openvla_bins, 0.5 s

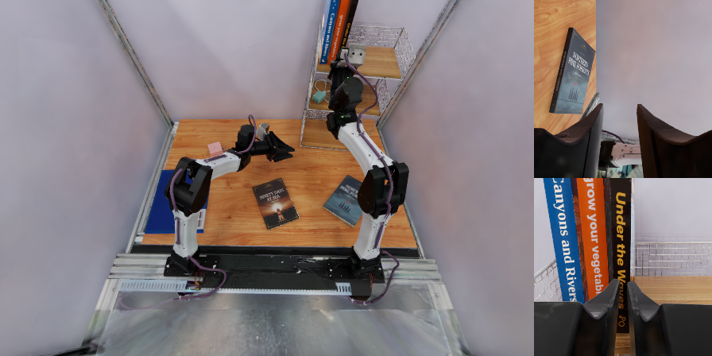R 249 -410 694, 12 -99 1, 99 12 -9, 6. L 93 -106 854, 94 -14 31, 18 -56 -81, 27. Camera 864, -1 -51 -86

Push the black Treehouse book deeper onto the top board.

128 129 129 128 128 127 18 128 128 128 128 128 128 83
